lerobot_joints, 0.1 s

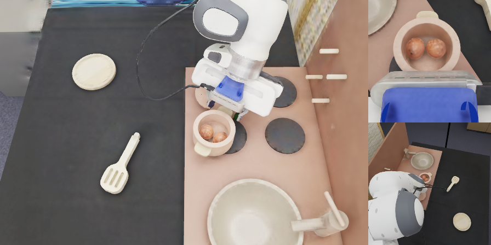R joints 46 31 -27 -125 -52 165 147, 560 185 95, 44 -27 -86, -50 -86 2, 59. Camera 944 103 758, -46 -2 -89, -1 100 -2
{"j1.pos": 45.7, "j2.pos": 30.6, "j3.pos": -27.2, "j4.pos": -125.0, "j5.pos": -52.0, "j6.pos": 164.9, "j7.pos": 147.3, "grip.pos": 74}

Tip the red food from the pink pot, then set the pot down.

{"j1.pos": 45.0, "j2.pos": 30.9, "j3.pos": -26.8, "j4.pos": -125.0, "j5.pos": -50.9, "j6.pos": 166.4, "j7.pos": 146.5, "grip.pos": 75}
